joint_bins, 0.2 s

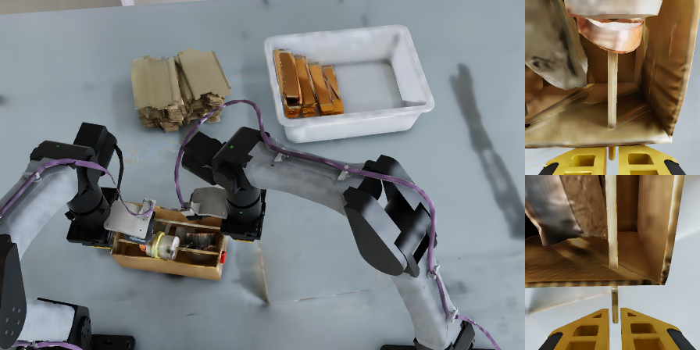R joints 58 121 98 -68 0 -26, 215 29 69, -1 0 -100, 99 -11 -1, 3. L joints -9 74 47 -63 3 86, 191 272 76, 0 -5 -100, -100 9 0, 3. Camera -271 -20 1053, 52 2 -85, 4 -100 0

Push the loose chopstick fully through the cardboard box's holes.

129 132 136 124 128 129 0 128 128 128 128 128 128 0
